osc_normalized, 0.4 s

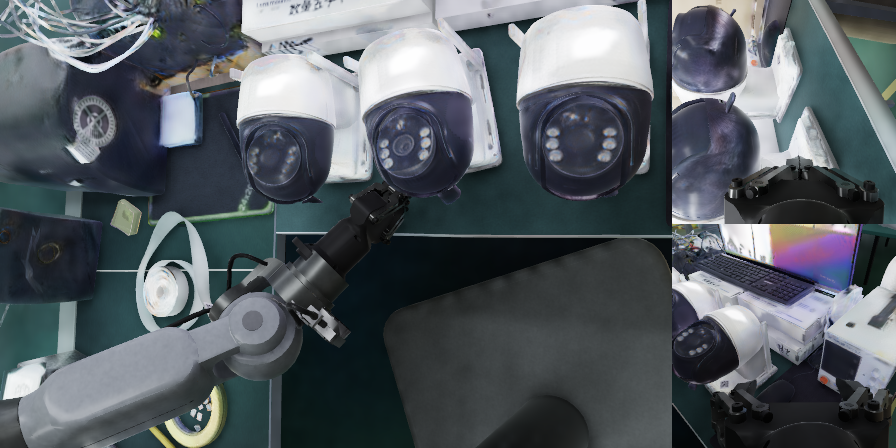R 292 -448 190, 74 31 -60, 38 -92 -1, 89. L 402 -104 33, 47 -80 -37, -19 31 -93, 0. Camera 209 -290 693, 22 44 -87, -27 -83 -49

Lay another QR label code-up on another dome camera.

[0.000, 0.000, 0.000, 0.000, 0.000, 0.000, -1.00, 0.023, -0.046, -0.013, 0.000, 0.000, 0.000, 1.00]
